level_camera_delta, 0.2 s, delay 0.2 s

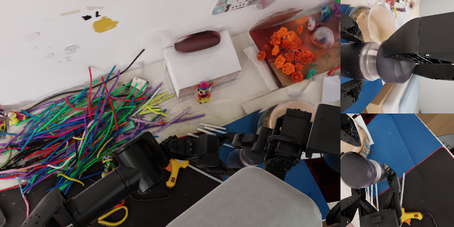R 225 776 99, 1 100 0, -93 1 36, 91. L 232 854 100, 95 32 -5, -5 -1 -100, 67. Camera 1004, 0 97 26, 100 0 0

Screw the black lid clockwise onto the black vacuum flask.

R500500500500500500501 L500500500500500500466
